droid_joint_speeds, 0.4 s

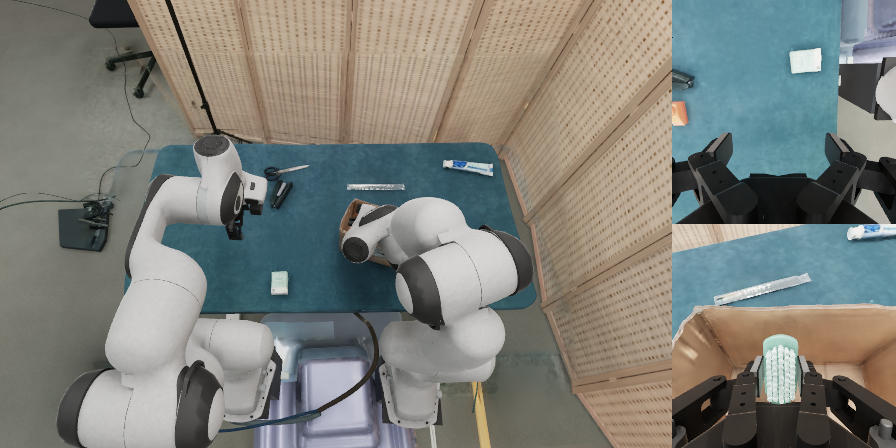R joints -9 -3 27 -154 -108 157 94, 443 -131 133, 65 -21 -73, -31 -95 -1, 30. L joints 0 -42 -1 -153 0 112 45, 330 245 315, 1 2 -100, -100 3 -1, 85. Camera -168 -12 1241, 48 0 -88, 3 -100 2

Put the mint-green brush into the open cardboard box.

[-0.01, -0.01, 0.00, 0.00, 0.02, 0.02, -0.02, 1.00, 0.00, 0.00, 0.00, 0.00, 0.00, 0.00, 0.00, 0.00]
